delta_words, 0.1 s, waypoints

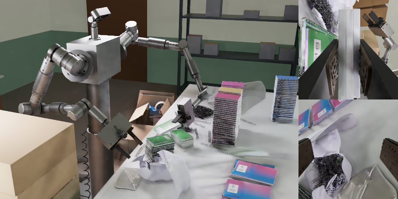R -69 722 1332, 73 63 -27, -60 40 -70, 78. L 142 755 1688, -57 21 -80, -20 -97 -12, 18. Camera 922, 0 34 94, 100 0 0

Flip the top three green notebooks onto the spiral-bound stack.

R up 1 tipaway 0 close 1 L left 1 down 3 near 1 tipaway 0 close 18
